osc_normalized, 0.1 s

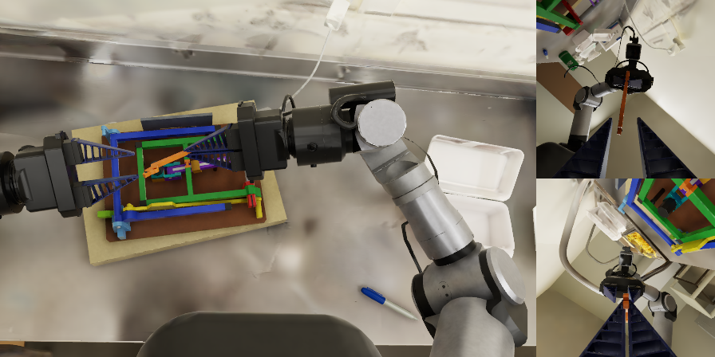R 400 44 242, -3 95 -30, -70 -23 -68, 5. L 366 129 258, 24 -97 -3, 80 18 58, 33. Camera 142 10 878, 32 -13 -94, 1 -99 14

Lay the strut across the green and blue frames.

[-0.007, 0.001, 0.005, 0.026, 0.027, 0.004, 1.00, 0.000, -0.012, 0.004, -0.016, -0.029, -0.001, 0.34]
